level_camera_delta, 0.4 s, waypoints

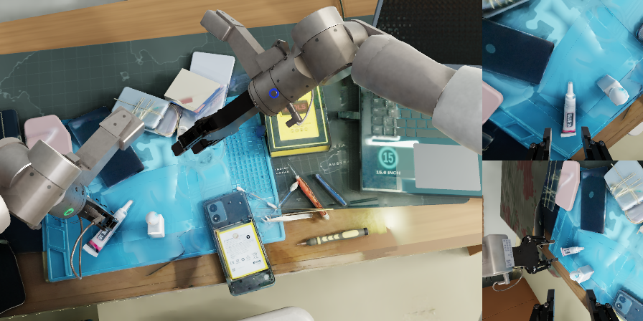R -77 800 295, -73 60 -31, 50 79 35, 40. L -227 886 214, 6 99 8, 81 0 -59, 39. Camera 969, 0 95 32, 100 0 0

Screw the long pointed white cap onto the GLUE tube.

R500500500500500500501 L500494499500500500501
